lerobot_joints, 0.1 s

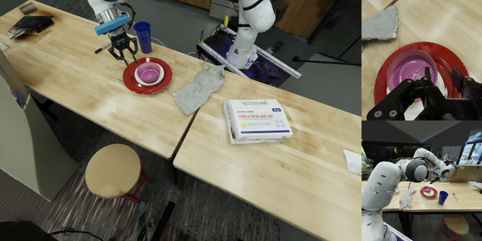R joints -28 33 -2 -78 35 92 77, 634 -188 136, 4 61 -79, 92 -34 -21, 39. Camera 875 428 724, -32 -36 -88, -75 66 1
{"j1.pos": -27.7, "j2.pos": 32.7, "j3.pos": -2.2, "j4.pos": -78.0, "j5.pos": 35.5, "j6.pos": 92.4, "j7.pos": 76.5, "grip.pos": 44}

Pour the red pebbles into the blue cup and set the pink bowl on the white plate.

{"j1.pos": -27.5, "j2.pos": 31.7, "j3.pos": -2.5, "j4.pos": -79.1, "j5.pos": 35.1, "j6.pos": 92.5, "j7.pos": 76.7, "grip.pos": 45}
